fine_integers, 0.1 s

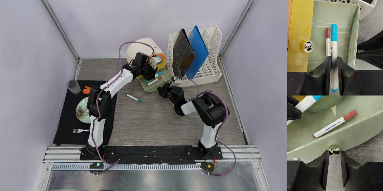R 406 -78 65, 87 42 -24, 27 -83 -49, 22. L 457 -29 139, 41 -65 -64, -84 -54 1, 12. Camera -160 8 963, 50 3 -87, 0 -100 -3
40647,-7778,6465,-21034,773,-14516,2243,45692,-2917,13945,22148,-11962,10298,1184

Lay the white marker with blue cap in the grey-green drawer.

40633,-7780,6452,-21044,762,-14503,0,45718,-2948,13332,22165,-12004,10233,0
